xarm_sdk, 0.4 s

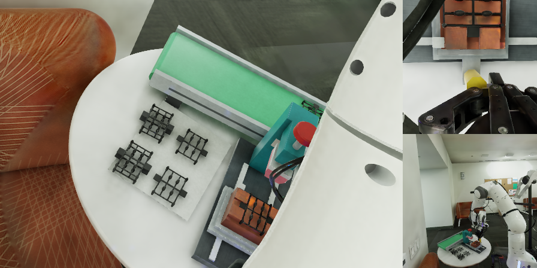R 290 -398 53, 20 11 -97, 78 -62 9, 0. Camera 0 197 702, 52 -50 -69, -30 -86 40
arm.set_servo_cartesian([290.4, -397.9, 53.5, 174.7, -11.9, 52.6])
arm.set_gripper_position(4)

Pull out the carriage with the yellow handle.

arm.set_servo_cartesian([255.8, -360.2, 66.3, 173.9, -12.7, 53.0])
arm.set_gripper_position(0)
